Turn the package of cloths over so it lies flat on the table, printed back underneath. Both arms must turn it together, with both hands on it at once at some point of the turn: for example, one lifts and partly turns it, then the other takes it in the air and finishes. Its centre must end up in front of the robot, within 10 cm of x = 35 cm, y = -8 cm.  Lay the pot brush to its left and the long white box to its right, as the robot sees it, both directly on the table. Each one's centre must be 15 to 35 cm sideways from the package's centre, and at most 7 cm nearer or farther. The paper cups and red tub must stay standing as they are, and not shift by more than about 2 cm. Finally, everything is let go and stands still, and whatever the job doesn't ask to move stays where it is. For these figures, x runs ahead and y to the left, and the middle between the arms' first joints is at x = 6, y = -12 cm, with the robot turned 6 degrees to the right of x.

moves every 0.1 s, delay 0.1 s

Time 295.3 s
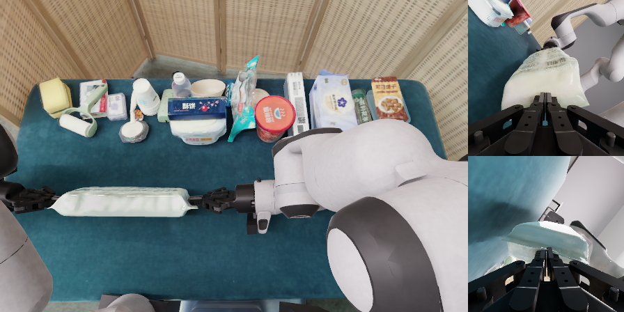C568 R478687292401513499490418444002e552565257 L397685291599510492504418442001e403588281

R487477482493494507499 L526496499491502494499
R485478482495494507499 L524496499493502494499
R484478482495493507499 L523496499494502494499
R484478482496493507499 L523497500494502494499
R484478482496493507499 L523497500494502494499
R484478482496493507499 L523497500494502494499
R484478482496493507499 L523497500494502494499
R493477482488495508499 L532496500486501494499
R501476482480497509499 L540495501478500493499
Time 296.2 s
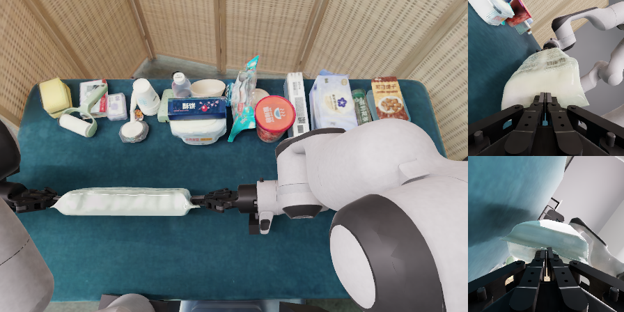C568 R480686292401512499491415447002e554565257 L398684291599509492504416446001e404588282

R509476482474500510499 L548495501472499493499
R514476482472501511499 L553495501470498493499
R515476481471501511499 L554495500469498494499
R514477481471501510499 L554495499469498495499
R513478481470501510499 L553494499469498495499
